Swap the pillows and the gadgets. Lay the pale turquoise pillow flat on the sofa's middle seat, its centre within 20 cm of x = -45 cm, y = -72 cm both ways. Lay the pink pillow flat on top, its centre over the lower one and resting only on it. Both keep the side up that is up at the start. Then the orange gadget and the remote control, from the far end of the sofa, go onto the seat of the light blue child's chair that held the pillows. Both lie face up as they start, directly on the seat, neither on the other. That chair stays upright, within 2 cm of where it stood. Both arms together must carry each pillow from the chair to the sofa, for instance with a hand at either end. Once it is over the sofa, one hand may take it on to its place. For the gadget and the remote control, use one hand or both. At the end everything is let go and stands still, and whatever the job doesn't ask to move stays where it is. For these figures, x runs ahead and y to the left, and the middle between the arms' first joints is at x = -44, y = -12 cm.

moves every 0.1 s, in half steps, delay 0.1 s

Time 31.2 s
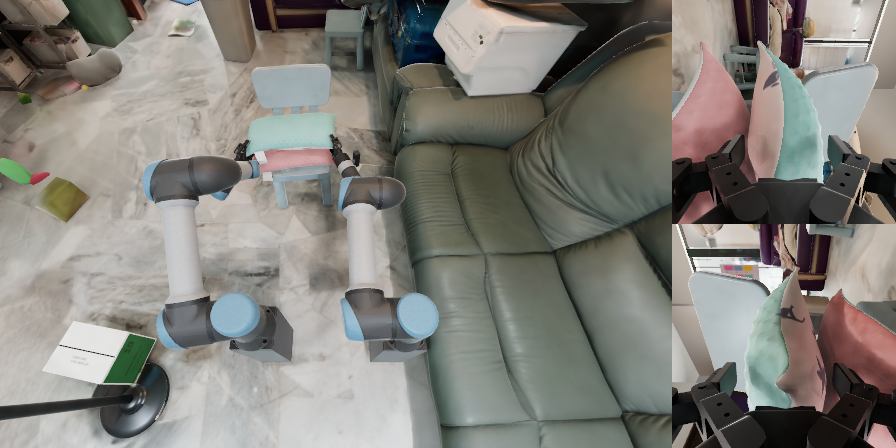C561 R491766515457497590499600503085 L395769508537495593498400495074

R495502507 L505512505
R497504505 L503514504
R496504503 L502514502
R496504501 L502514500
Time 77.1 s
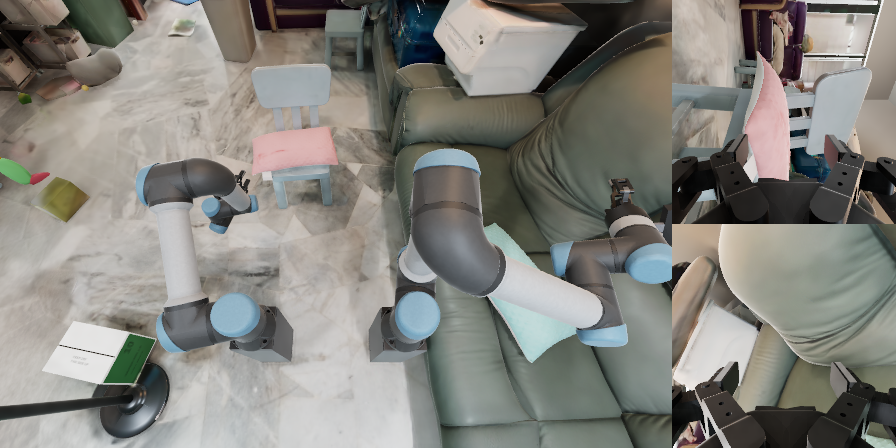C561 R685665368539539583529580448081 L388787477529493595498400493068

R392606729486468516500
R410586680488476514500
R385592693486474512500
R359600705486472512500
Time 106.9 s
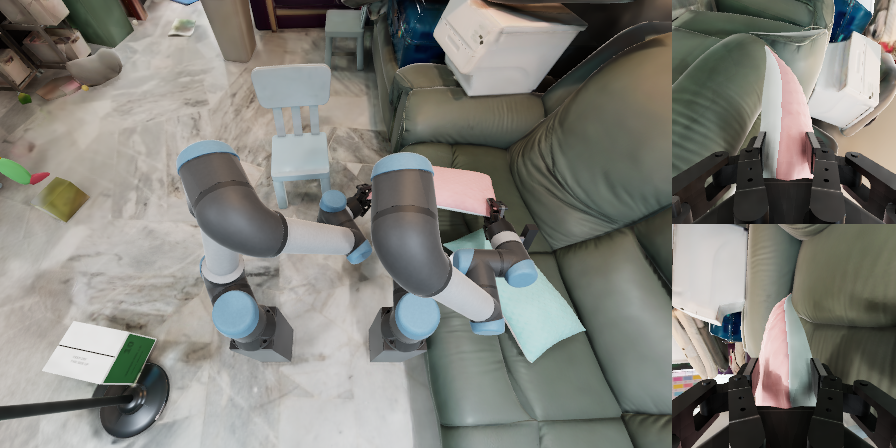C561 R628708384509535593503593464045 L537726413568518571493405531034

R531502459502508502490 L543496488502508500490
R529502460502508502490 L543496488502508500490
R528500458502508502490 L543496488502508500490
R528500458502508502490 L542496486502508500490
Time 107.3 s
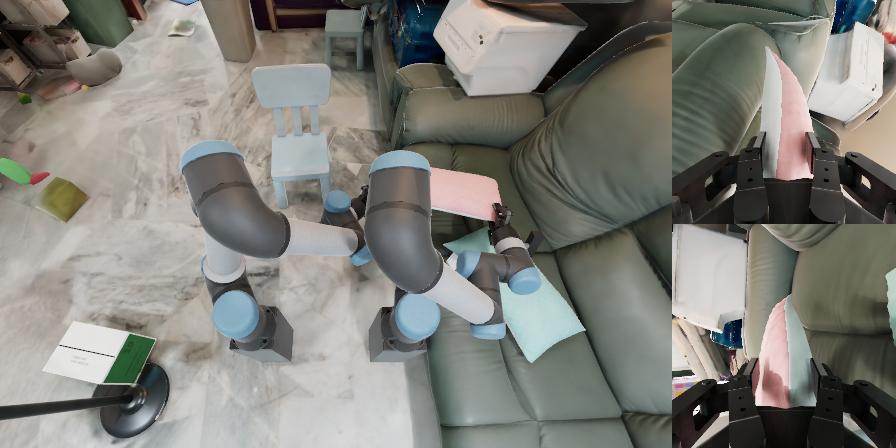C561 R631709379512535593502594465045 L541726411569518570494405531034

R528500458502508502490 L544496486502508500490
R530502457502506502490 L544496486502508500490
R529502460502506502490 L543498488502508500490
R527502460502506502490 L543498488504508499490
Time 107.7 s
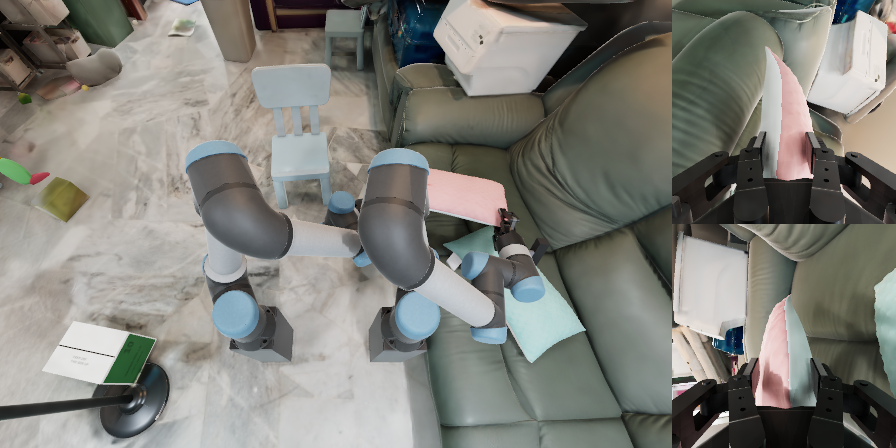C561 R635708374515534593500594466045 L546725409571518568495405530034

R527502458502508502490 L541498488504510499490
R525502458502508502490 L543496488504510499490
R524502456502508502490 L542496486504510499490
R524502456502508502490 L542496486504510499490
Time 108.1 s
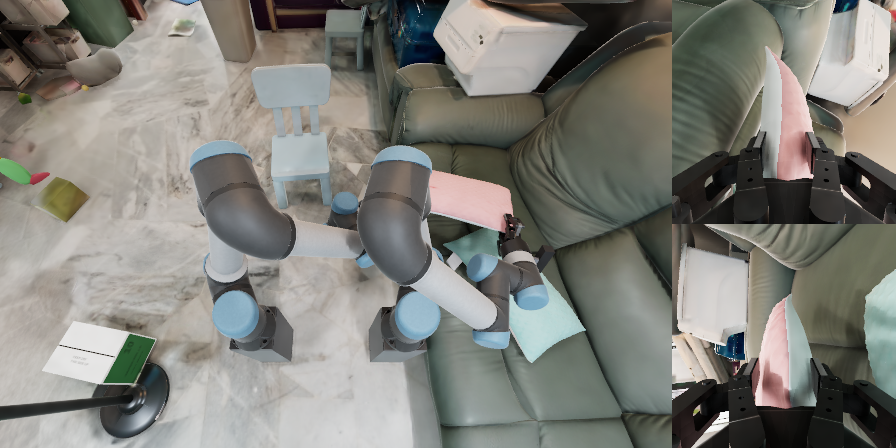C561 R638709369517533593499594467045 L550725407574517565496404529034

R524502454502508502490 L542496486504510499490
R524502454502508502490 L542496486504510499490
R524502456502508502490 L541496486504510499490
R522502457504508501490 L541498486504510499490
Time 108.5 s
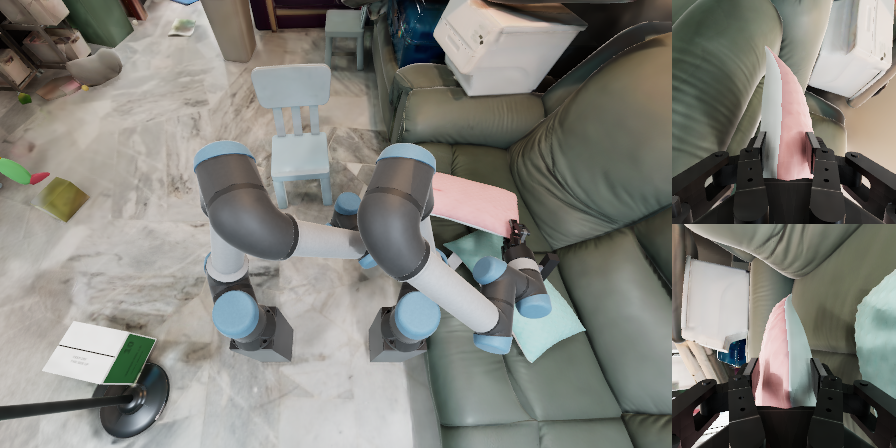C561 R640709364521532592498595468045 L554724405576516563497404528034

R522502455504510501490 L541498486504510499490
R522502455504510501490 L542498486504510499490
R520502453504510501490 L542498486504510499490
R520502453504510501490 L542496486504510499490
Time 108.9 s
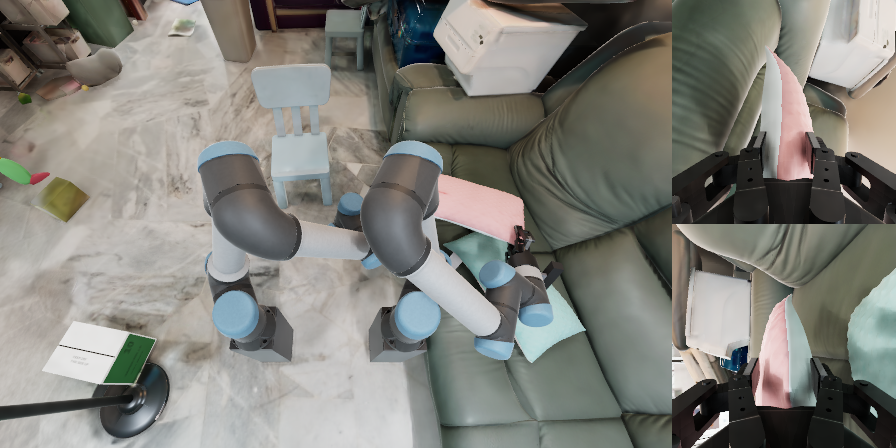C561 R643709359524530592497595469045 L558724403579515560498404527034

R520502453504510501490 L542498486504510499490
R520504453504508501490 L542498486504510499490
R518504455504508501490 L541498486504510499490
R518504455504508501490 L541498486504510499490
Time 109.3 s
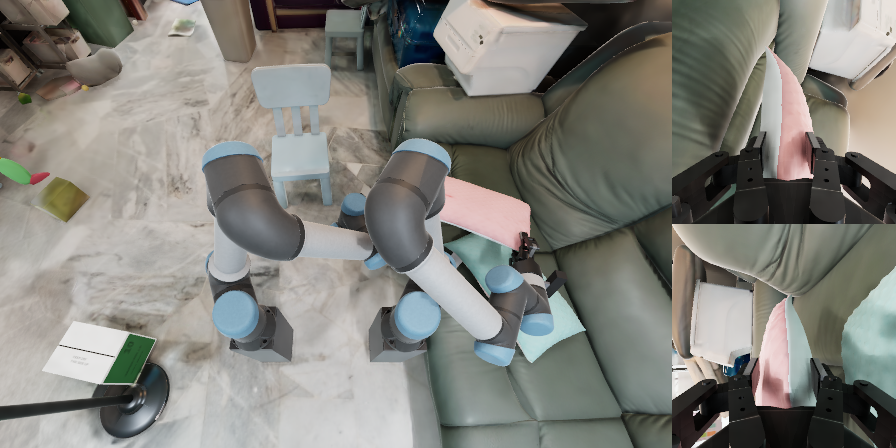C561 R645709353528529591496596471045 L562723401581514557499403525034

R516504453504508501490 L540498484504510499490
R516502453504510501490 L540498484504510499490
R516502451504510501490 L540496484506510499490
R516502451504510501490 L542496484506512499490
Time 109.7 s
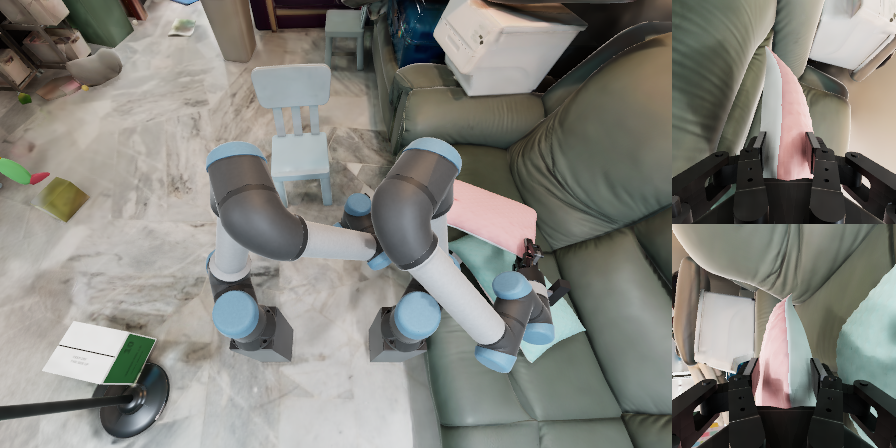C561 R647709348532527591495596473045 L566723399583513554500403524034

R516504451504510501490 L542496484506512499490
R516504451504510501490 L542498484506512499490
R514504454504508501490 L540498484506510499490
R514504452506508501490 L540498484506510497490
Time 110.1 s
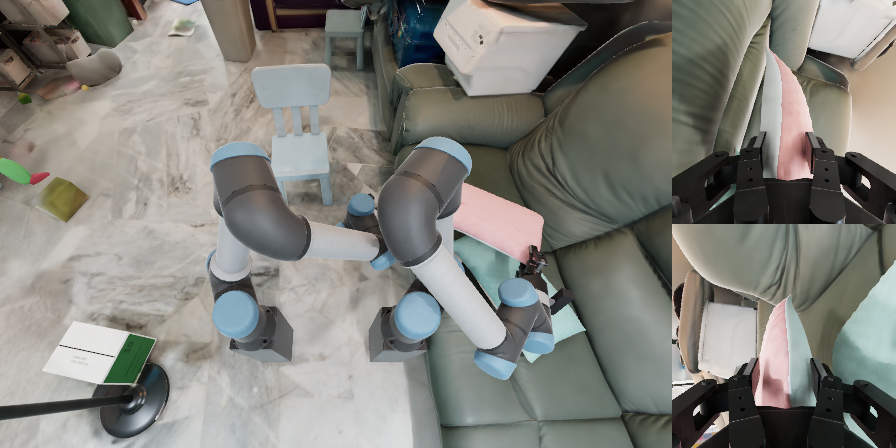C561 R649709342536526590494597475045 L571722397585512551501402522034

R512504452506508501490 L540498484506510497490
R511504450506510501490 L540498484506512497490
R509504450506510501490 L540498484506512497490
R509504450506510501490 L542498482506512497490
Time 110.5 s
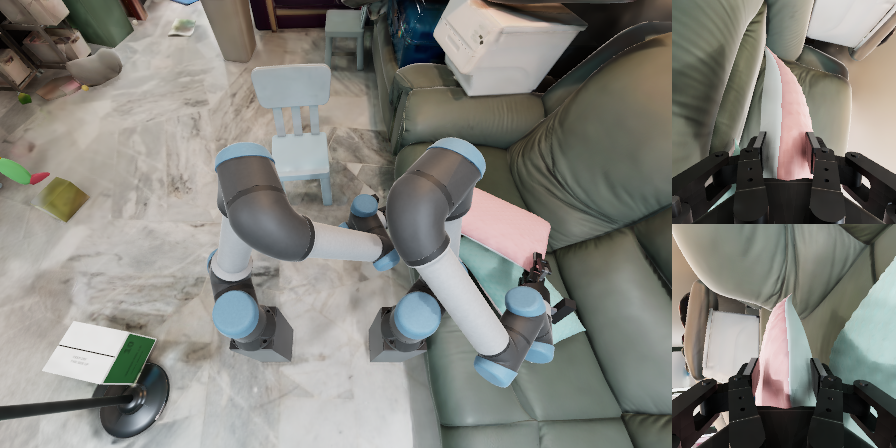C561 R651709337540524589494597477045 L575721395587510547501402520034

R509504450506510499490 L542498482506512499490
R509504450506510499490 L542498482506512499490
R510504452506510499490 L540498482504512499490
R510504452506510501490 L540498482504512497490
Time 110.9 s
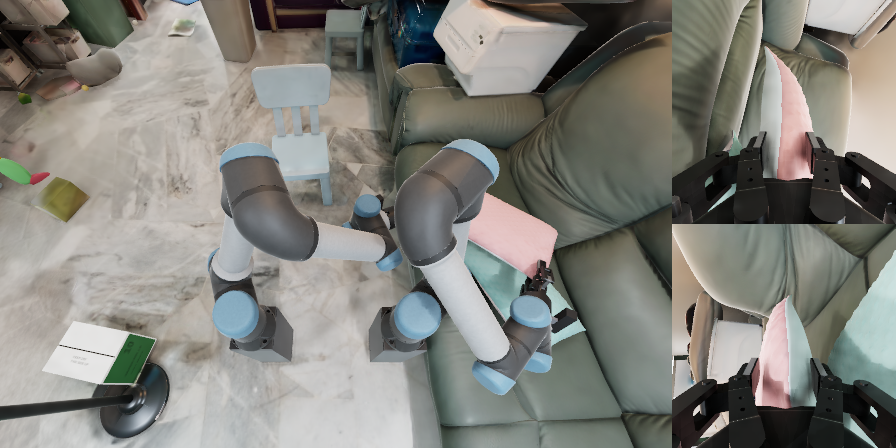C561 R652709331544521587493598479045 L579721393590509544501402518034

R507504451506510501490 L540498482504512497490
R507506451506510499490 L542498482506512497490
R507506451506510499490 L542498480506512497490
R507506451506510499490 L542498480506512497490
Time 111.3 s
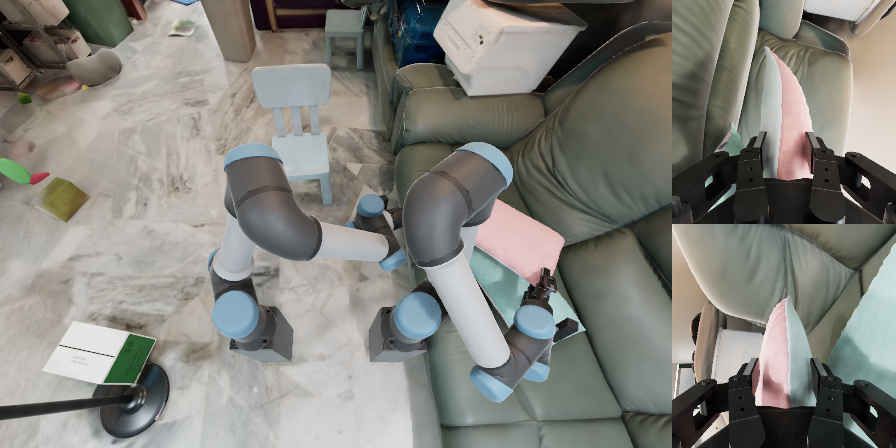C561 R653710324549519585493598482045 L583720391592507539501401516034

R505506449506510499490 L542498480506512497490
R505504449506510499490 L542498480506512497490
R506504453506510499490 L540498482506512497490
R504504453506510499490 L540498482506512497490
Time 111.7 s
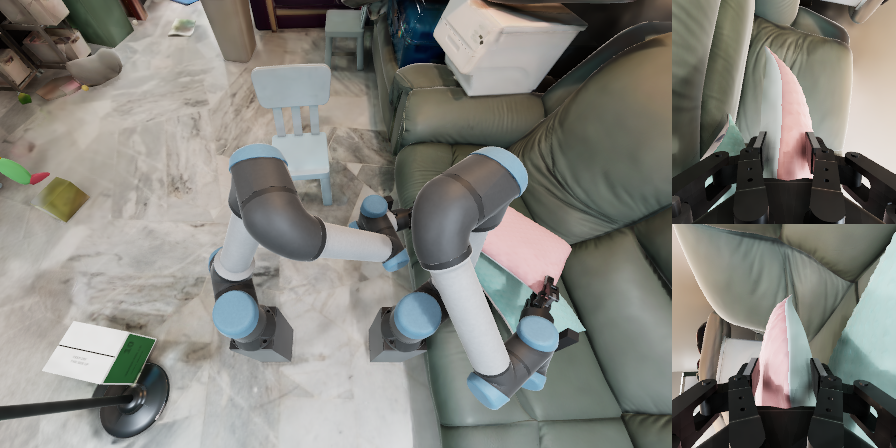C561 R654710319553517583493598484045 L587720388593506535501401514034

R504506453506510499490 L542500482506512497490
R503506451506510499490 L542500480506512497490
R503506451506510499490 L544500480506514497490
R503506449506510499490 L543500478505514495490
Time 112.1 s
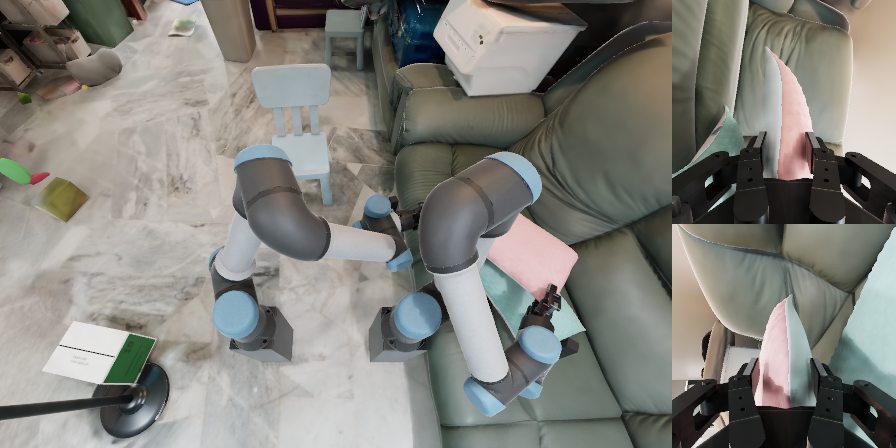C561 R655711313557515581494599486045 L591719386595504531501401512034

R503506449508510499490 L543500478505514495490
R501508449508510499490 L543500478505514495490
R501508451508510499490 L541500478506512497490
R501508451506510499490 L541500478506512497490
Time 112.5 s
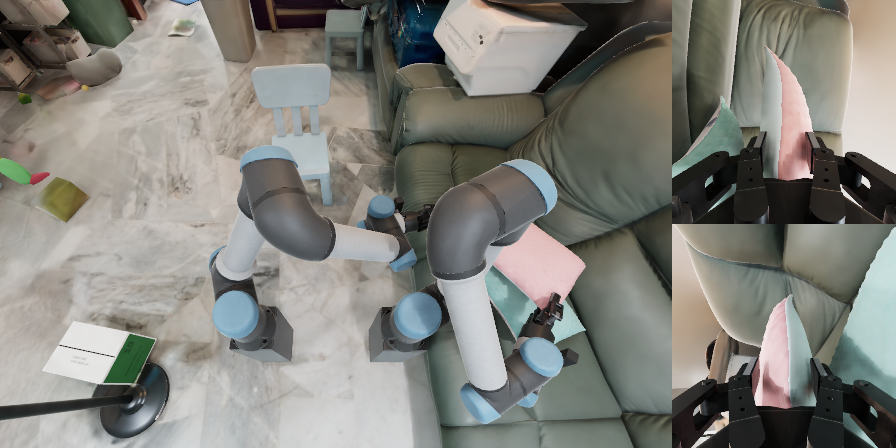C561 R655711307561513578494599489045 L596719383597502526500400510034

R499508452506512497490 L541502478506512497490
R499508452506512497490 L541502476505512495490
R499508452508512497490 L543502476505514495490
R499508452508512497490 L543502474505514495490
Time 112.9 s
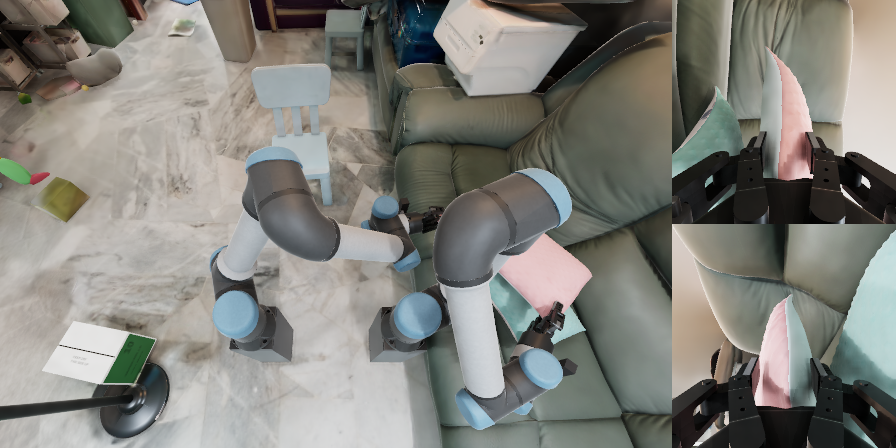C561 R656712301565510575495599491045 L600719381598501521499400508034

R499510452508510497490 L543502474505514495490
R499510450508510497490 L543502474505514495490
R499510452506510497490 L543504476505512495490
R497510452506510497490 L543504474505514495490
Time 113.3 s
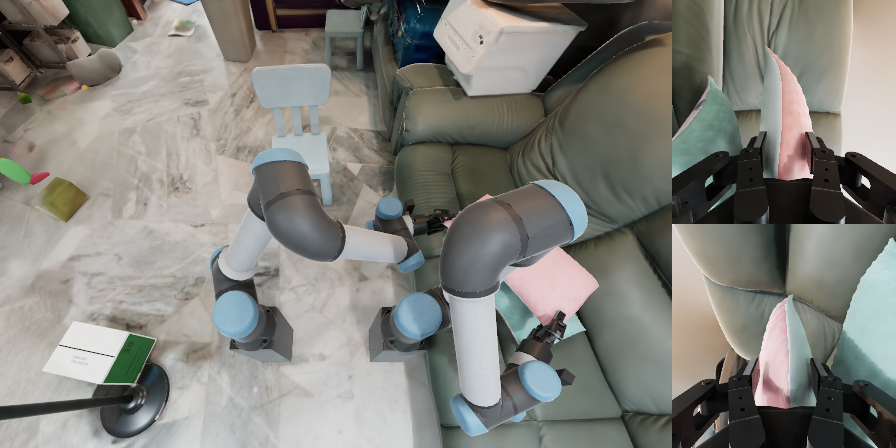C561 R656713295569507572496600493045 L605719378599499516498400506034

R497510452506510497490 L543504474505514495490
R497510452506512497490 L543504472505514495490
R497512452508512497490 L543506472505514495490
R498512454508512497490 L543506472505512495490
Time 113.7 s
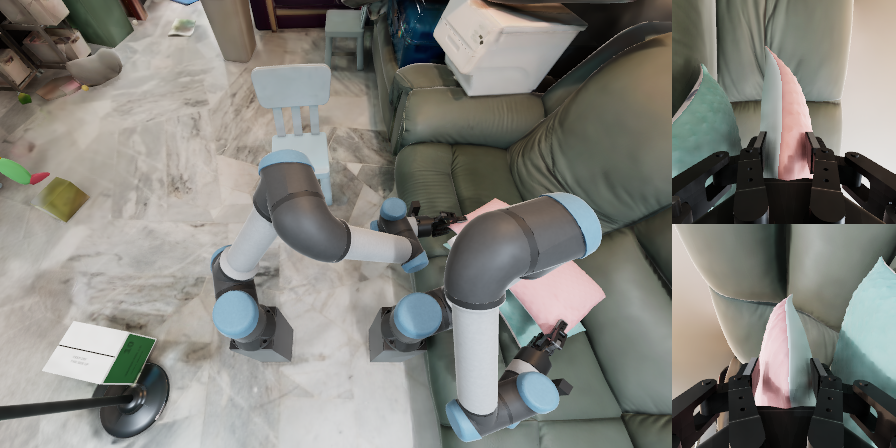C561 R656714290573505569497600495045 L609719374599497511497400504033

R498510456508510497490 L541506474505512495490
R498510460506510497490 L537506477505512495490
R497510464506508497490 L535506477505510495490
R498508468506508497490 L531506480504510497490
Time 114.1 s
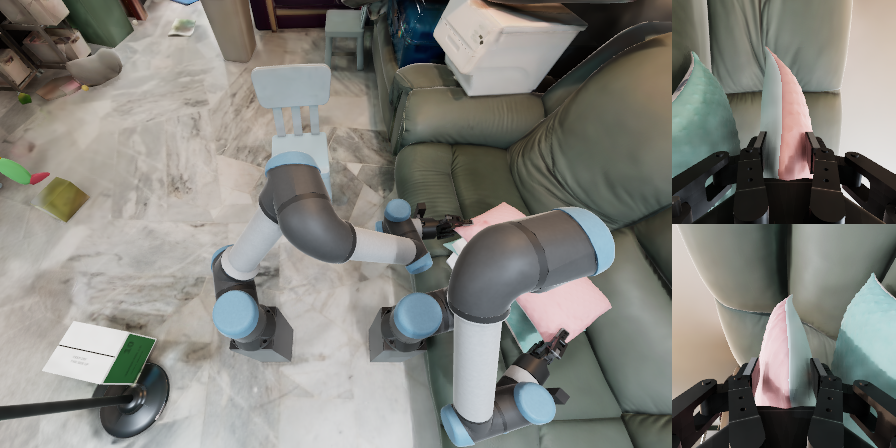C561 R656715284576503565499600497045 L613719371600495506495400502033

R498508472504506499490 L528506482504508497490
R497512480 L520510487504506497490
R498514488 L515516492
R499518494 L509520495
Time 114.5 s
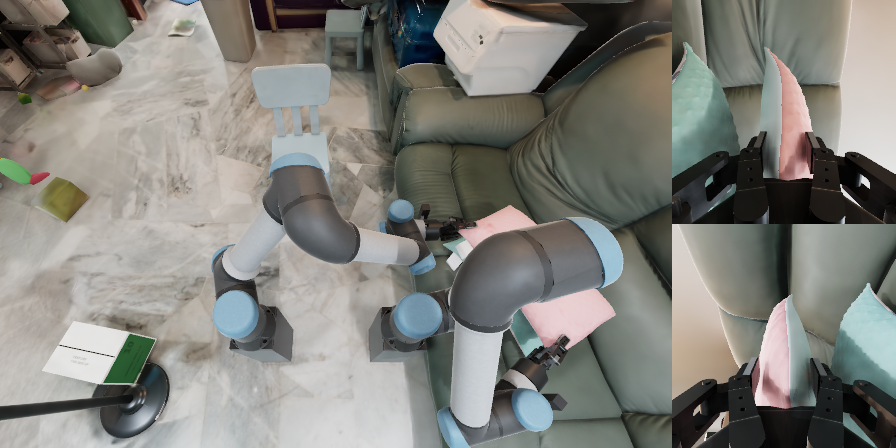C561 R655716281578501562500600498044 L616719369600494503494400501033

R498520498 L508522497
R498520500 L506522499
R498518500 L504522499
R498518502 L504520499
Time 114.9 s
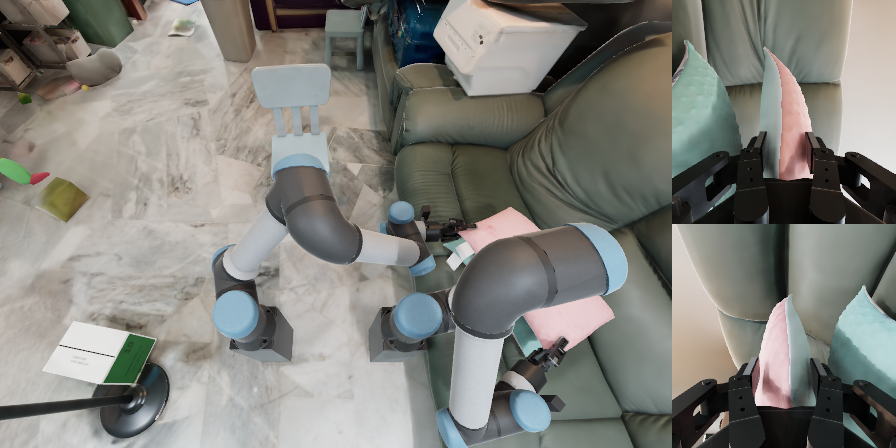C561 R655718280578502562500600498044 L617721369600493502493400500033

R498516502 L504520499
R498516502 L504520499
R498514502 L502518500
R498514502 L502518500
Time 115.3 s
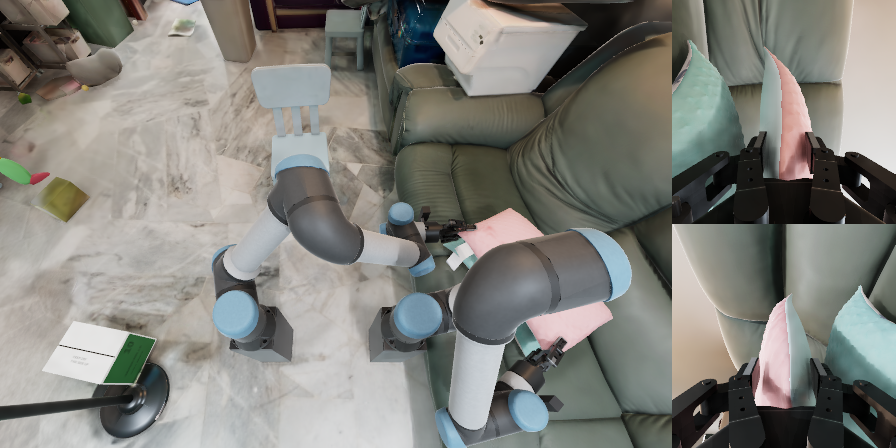C561 R655719280578502562500600498044 L617723369600493502493400500033

R498512502 L502518500
R498512502 L502518500
R498512502 L502518500
R498512502 L502518500
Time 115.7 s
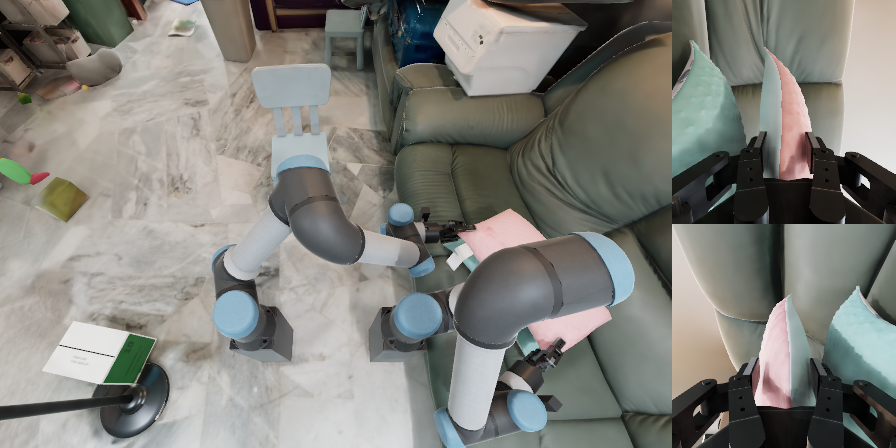C561 R655720280578502562500600498044 L617724369600493502493400500033

R498512502 L502518500
R498512502 L500518500
R498510502 L500518500
R498510502 L500518500
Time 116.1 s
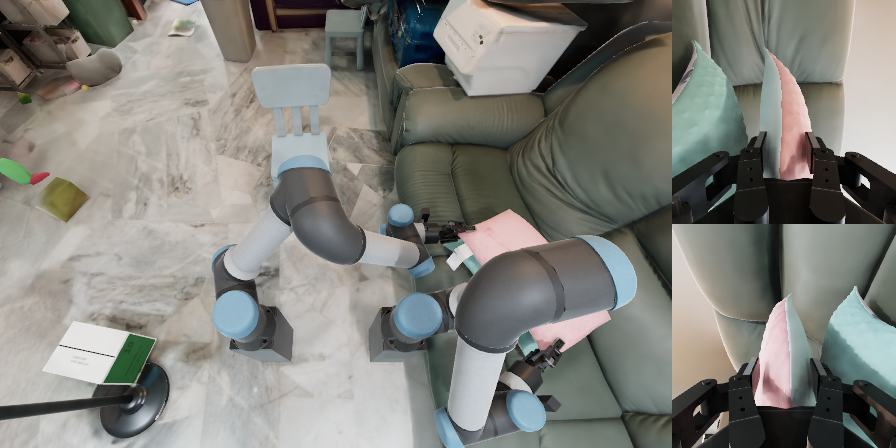C561 R655722280578502562500600498044 L617725369600493502493400500033

R498510502 L500518500
R499508504 L500516500
R499508504 L500514500
R499506504 L500512500
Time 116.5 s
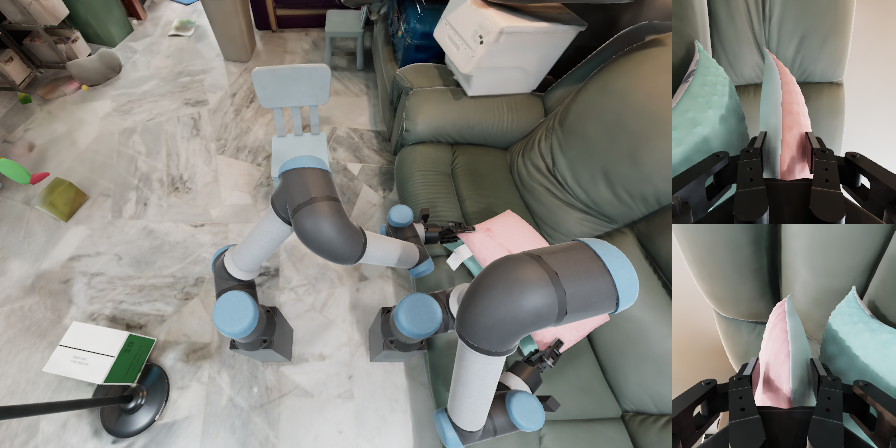C561 R655722280578502562500600498044 L617725369600493502493400500033

R499504504 L500512500
R499504504 L500510500
R499504504 L500510500
R499504504 L500510500
R499502504 L500510500
R499502504 L500510500
R499502504 L502510500
R499502504 L502510500
R499502504 L502510500
R499502504 L500510500
R496514503 L500522500
R496526501 L500534498
R496530501 L500540498
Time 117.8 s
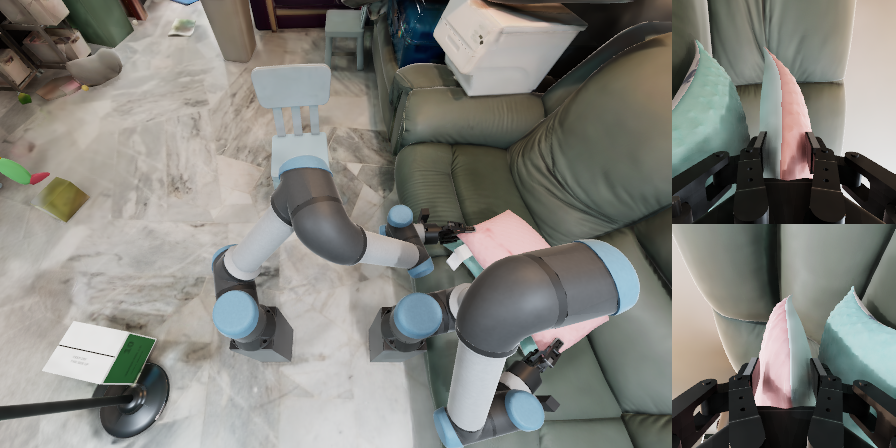C561 R655723280579502562500600498044 L617726369600493502493400500033

R496532501 L498542498
R496532501 L498540498
R496524503504498499524 L498532498498500502524
R496518503504498499524 L498526498498500502524
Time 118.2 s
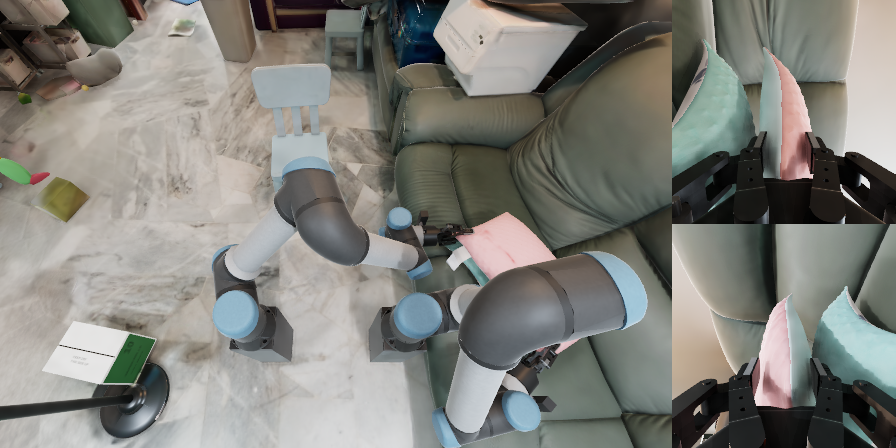C561 R655726280578502562500600498044 L617729369600493502493400500033

R496512503504498499524 L500520500498500502524
R496506503504498501524 L500516500500500502524
R498504502502498502524 L500514500500500502519
R498504502502500502508 L500514502500500502505
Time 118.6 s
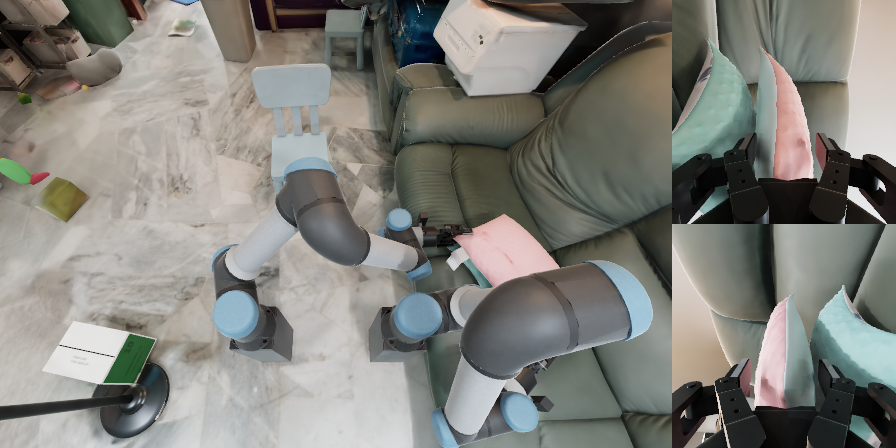C561 R655728280578501562500600499064 L617730368600493502493400500055

L498512502
L498510502
L501506504
L501502504
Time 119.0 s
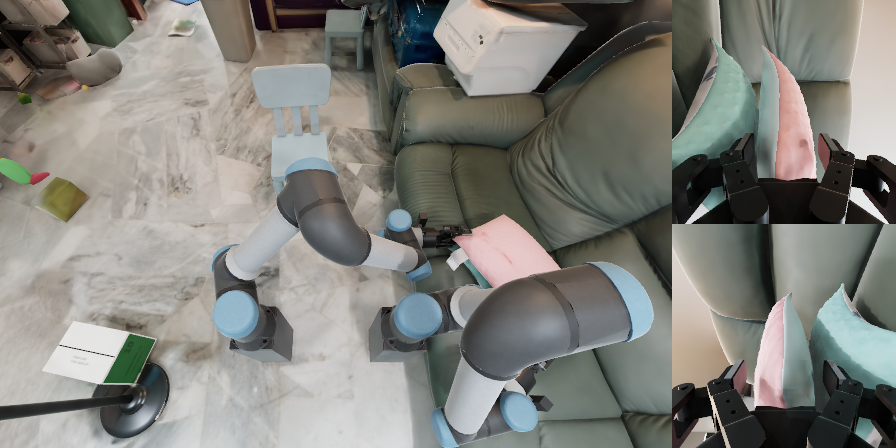C561 R655728280578501562499600499068 L617732368600494502494400500058

hold
L501496504
L499496504
R505498489 L491496511
R511498478 L483496521
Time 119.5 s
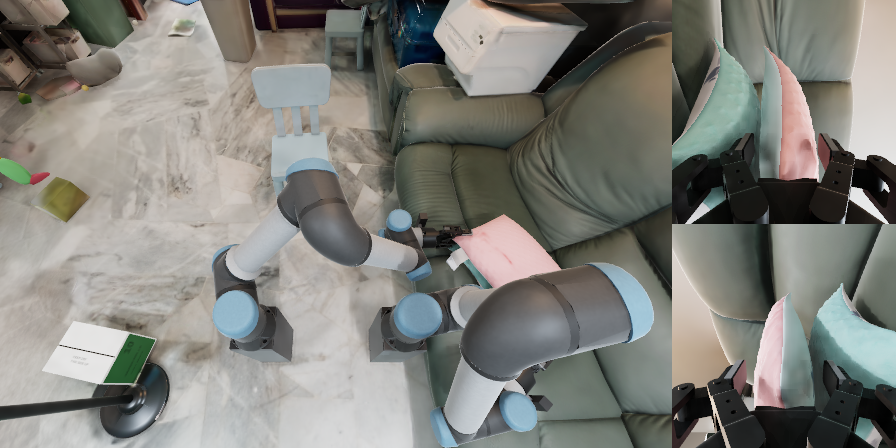C561 R655728280578501562499600500068 L617733368600494502494400500058

R514498468 L476496528
R519498461 L470496532
R517500465 L474496528
R517500463 L472494528
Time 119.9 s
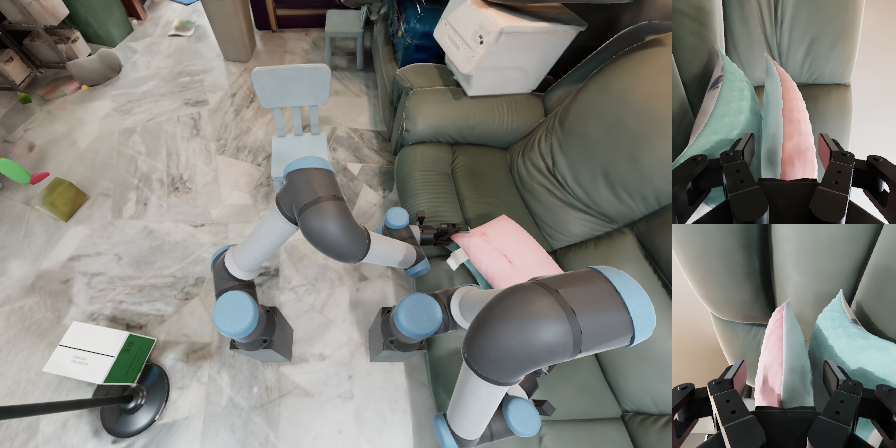C561 R656728277578501562499600500068 L615733371600494502494400500058

R517500463 L470494530
R519500461 L470492530
R519500461 L468492531
R517500463 L470492530
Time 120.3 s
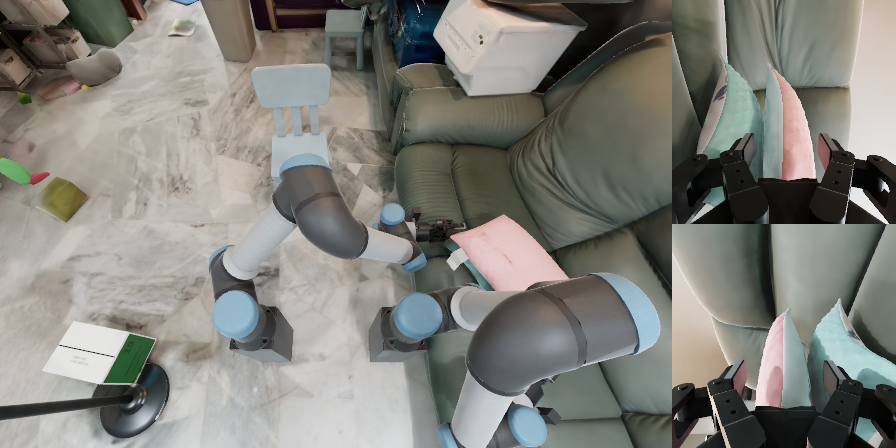C561 R658728273578501562499600500068 L611733375600494502494400500058

R514488470 L473482524
R511476478 L474470518
R508466483 L476460513
R506460487 L477454509
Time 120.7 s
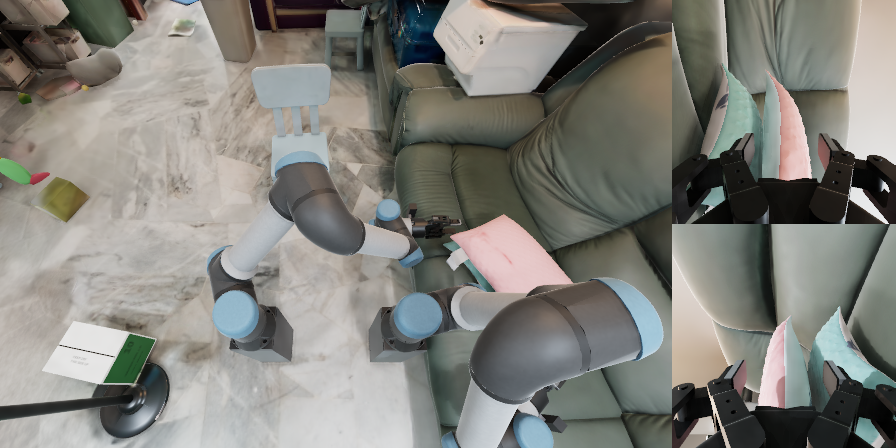C561 R660727269578501562499600500068 L608732378600494502494400500058

R507456489 L477450507
R507454489 L479450507
R505458491 L480454505
R505468493 L484466502
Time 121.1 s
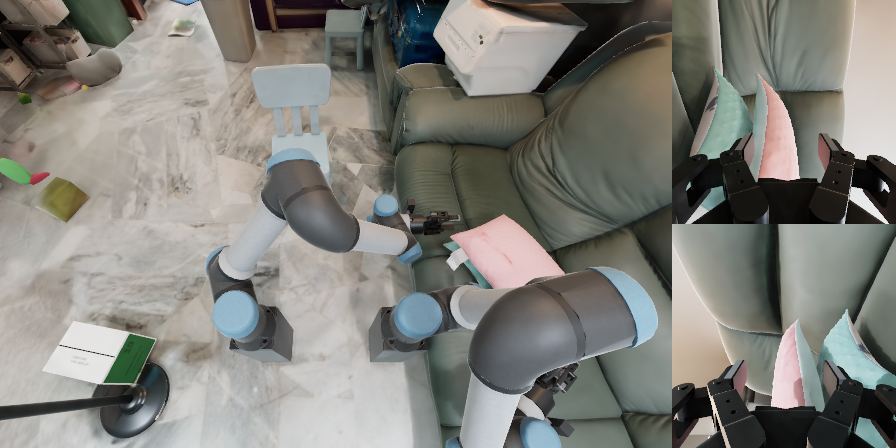C561 R660723267578501562499600500068 L606727379600494502494400500058

R503478495 L490476501
R502488498 L492484499
R502492498 L496490499
R502496500 L496492499
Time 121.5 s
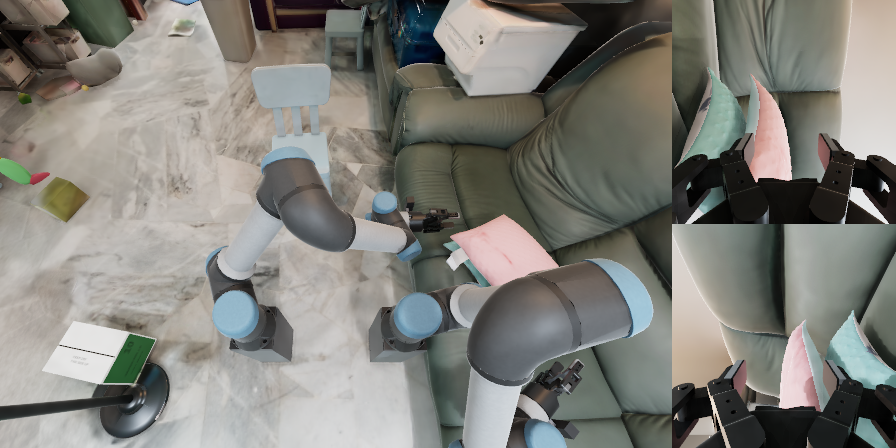C561 R661720267578501562499600500068 L605724380600494502494400500058

R502496500 L496492499
L496494499
L498496498
hold
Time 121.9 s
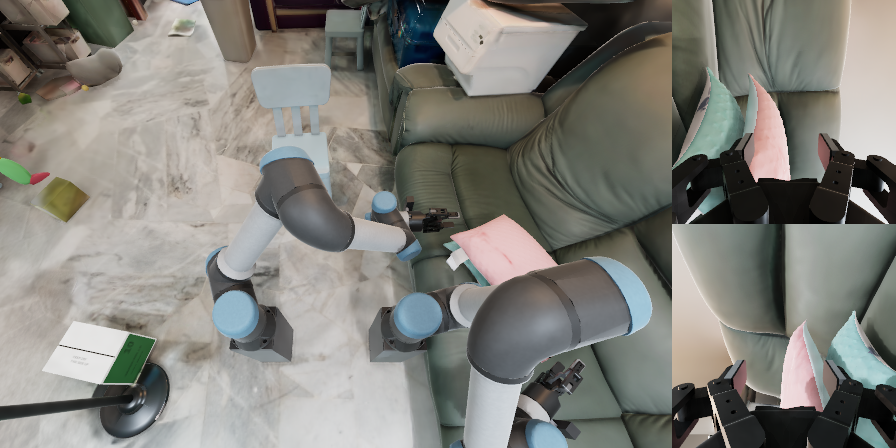C561 R661719267578501562499600500068 L604724380600494502494400500058

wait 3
L492488515500498500500
L465454555500488498500
L421404612502474498500
L359344675502456498500
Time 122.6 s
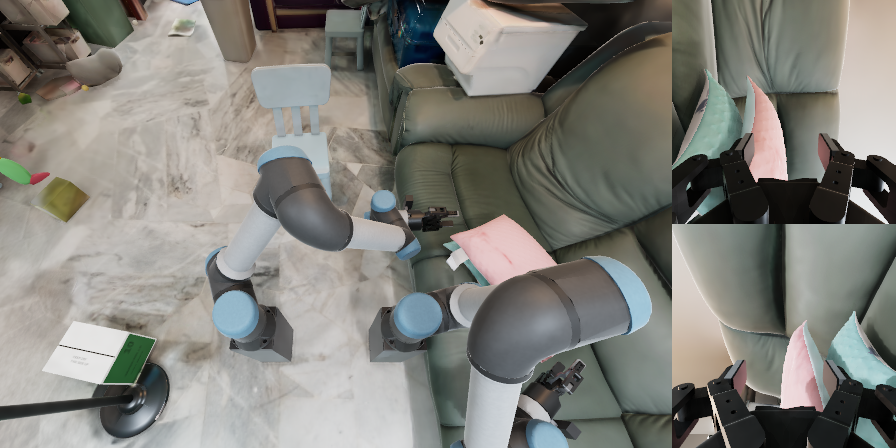C561 R661719267578501562499600499068 L603722382600494503494400500058

L372362655502460500500
L312320691502448500500
L350364644502460500500
L279322672502446500500
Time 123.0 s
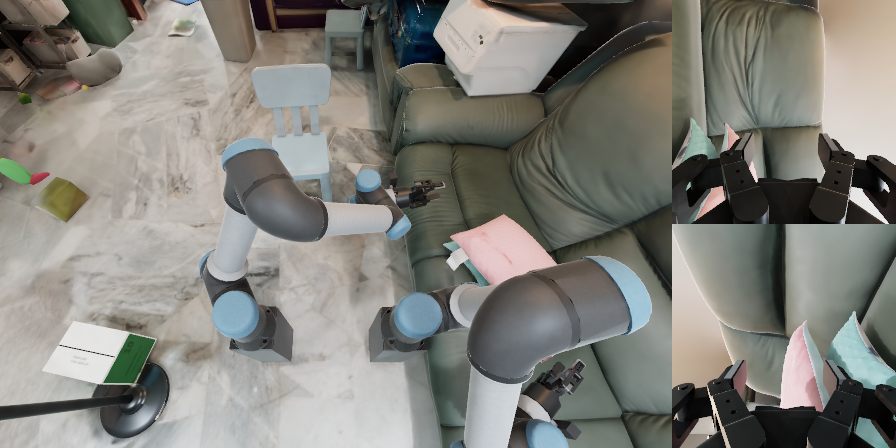C561 R661719267578501562499600499068 L587704401598493520493400498058

L322362630502458500500
L240320651502442500500
L293362611502456500500
L341398578502466500500
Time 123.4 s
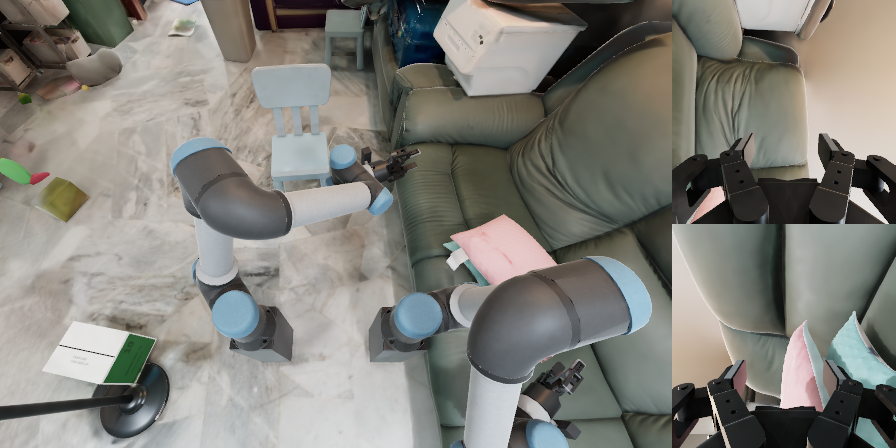C561 R661719267578501562499600499068 L563685419592492539493400496058

L269366584502454500500
L317396562502464500500
L219352569502444500500
L273384550502456500500
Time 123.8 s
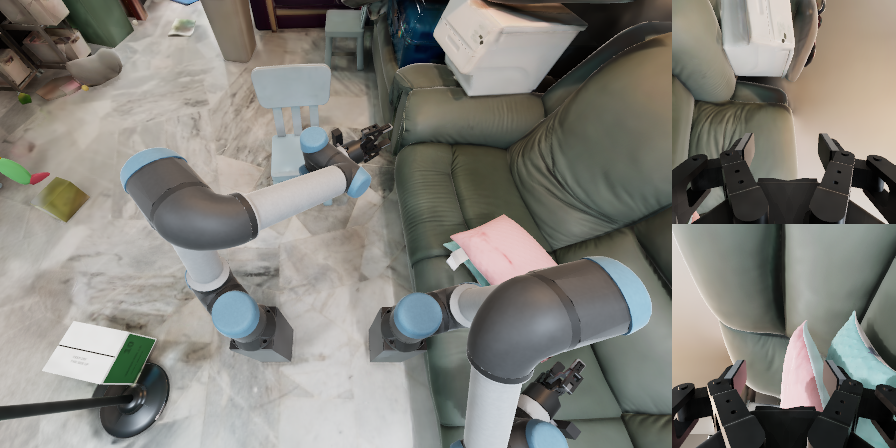C561 R661719267578501562499600500068 L539670430584492554494400494058

L198356538502442502500
L265392520502456502500
L211376499502444502500
L279408492502458502500
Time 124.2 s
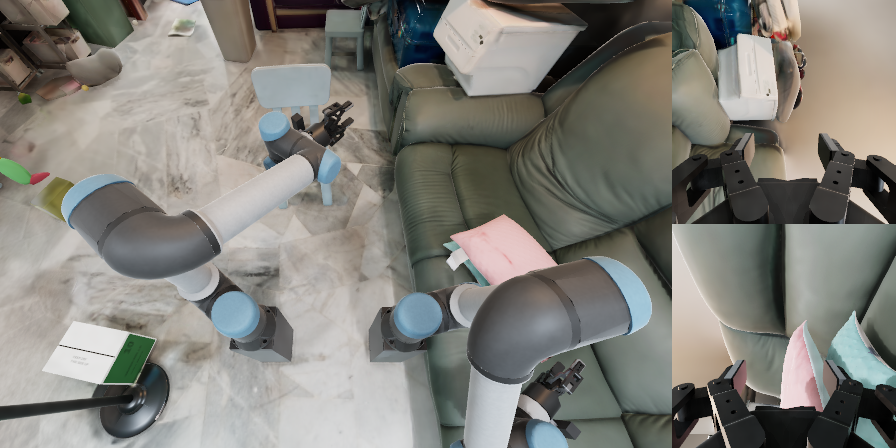C561 R661719267578501562499600500068 L508654435571491570495400492058

L242400471502450500500
L306428472502462500500
L286426457502458500500
L297432447502460500500
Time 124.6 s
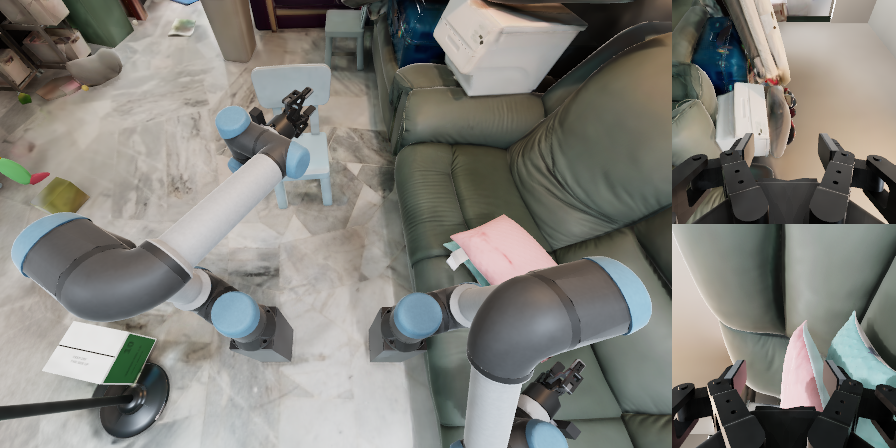C561 R661719267578501562499600500068 L479642433556490582497401490058

L327444449500466502500
L375462461500476502500
L424478474500484502500
L460490487500492500500
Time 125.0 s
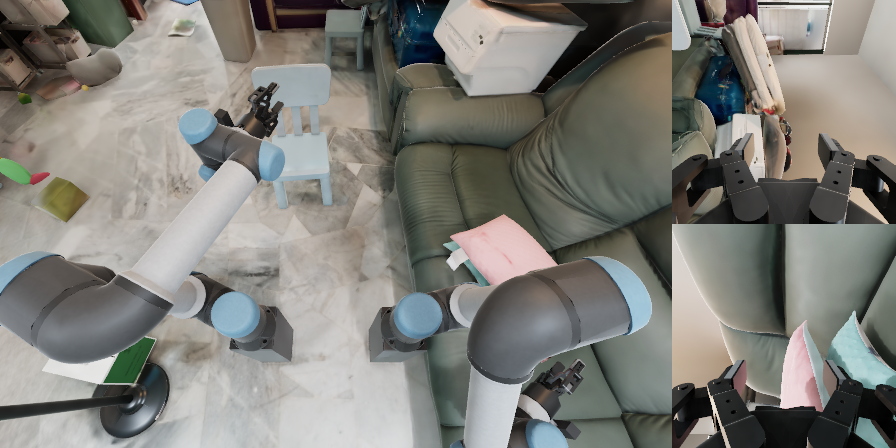C561 R661719267578501562499600500068 L458635427544490589498401489058

L481498495
L490500499
L496502501
hold
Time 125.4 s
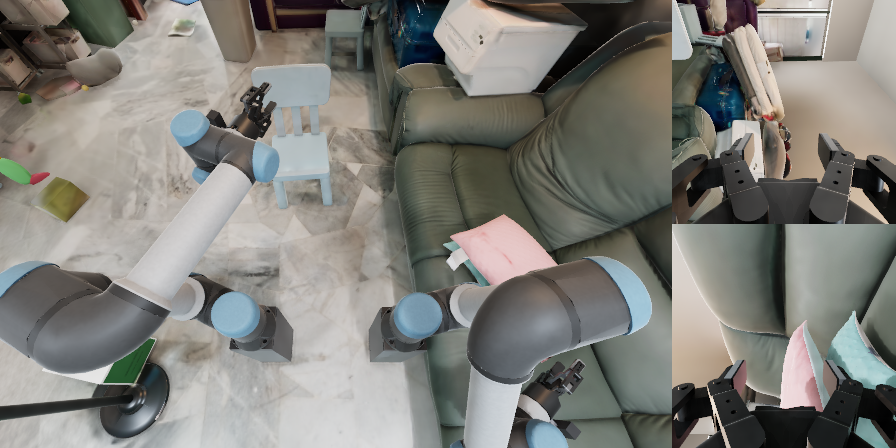C561 R661719267578501562499600500068 L455634426542490590498401489058

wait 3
R499502496
R498506484496498501500
R496514468490496503500
R494524444483494506500
R491534420473492512500
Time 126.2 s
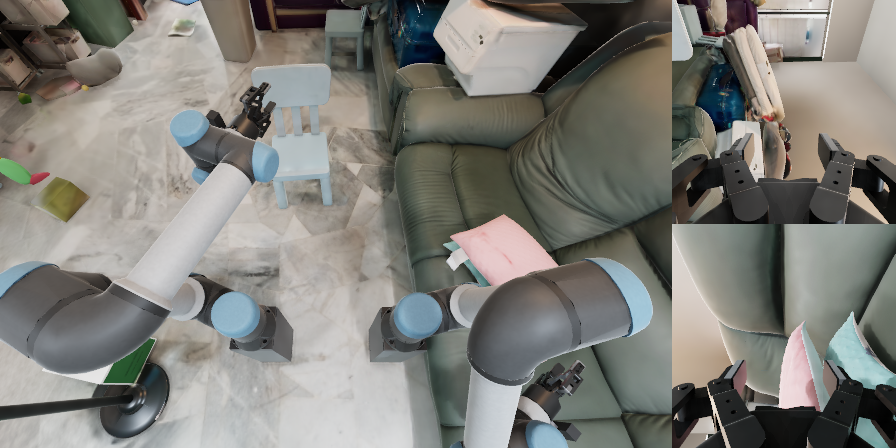C561 R661720265578502563499600498068 L455634426541490590498401489058

R487544395466492517500
R484552369461494522500
R480556343455496526500
R475556322450500531500
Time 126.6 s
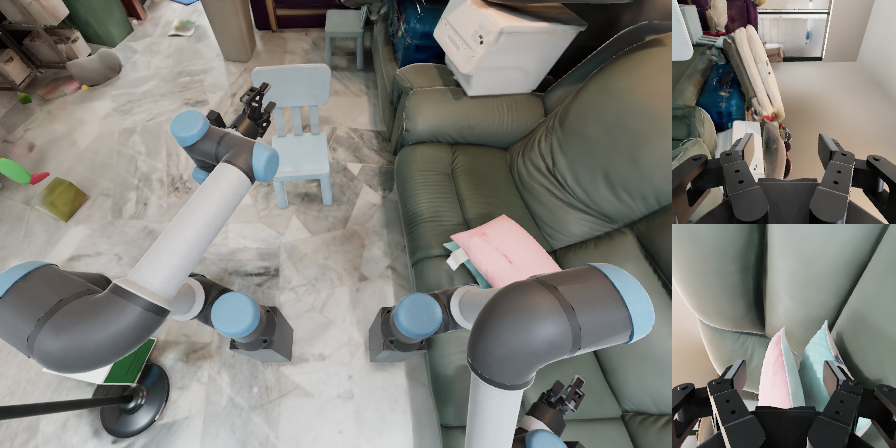C561 R659725254575515564493599485068 L455634426541490590498401489058

R472554300446506536500
R466548285445512540500
R463540273445518540500
R460528269445524540500
